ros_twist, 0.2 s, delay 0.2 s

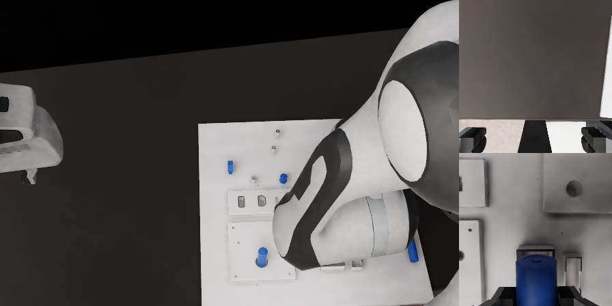R 290 -233 57, -6 0 -100, -11 -99 1, 32. L 330 244 308, -2 0 -100, -1 -100 0, 78. Camera -112 9 963, 55 -9 -83, -16 -99 0

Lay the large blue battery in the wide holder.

right_twist: {linear: {x: 0.001, y: 0.000, z: -0.011}, angular: {x: 0.00, y: 0.00, z: 0.00}}
right_gripper: {position: 0.026}
left_twist: {linear: {x: 0.000, y: 0.000, z: 0.000}, angular: {x: 0.00, y: 0.00, z: 0.00}}
left_gripper: {position: 0.078}
